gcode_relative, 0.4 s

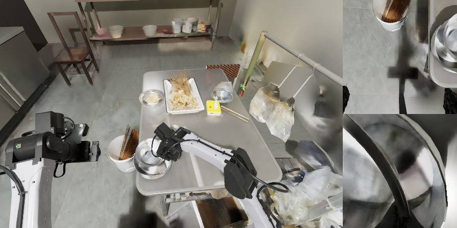R 364 73 93, 19 30 -94, -32 -88 -34, 4. L 275 353 315, 46 -1 -89, 1 -100 2, 94. Camera -50 48 838, 69 -3 -72, -6 -100 -2

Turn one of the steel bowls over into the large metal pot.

T1 G91 G1 X-0.2 Y-0.3 Z-0.9 A-0.2 B0.3 C0.1 S0.0
